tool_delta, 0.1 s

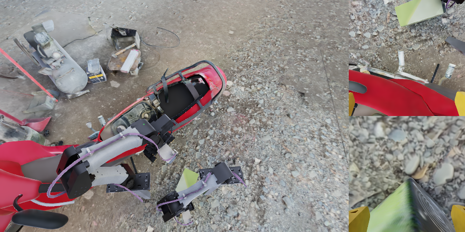R 36 1338 46, 9 97 -21, -93 1 -38, 76. L -75 763 282, 20 98 5, -67 17 -72, 93. Camera 1467, -2 85 52, 100 3 0

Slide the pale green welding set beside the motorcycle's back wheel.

R502498501501499499499 L501500504500500501500
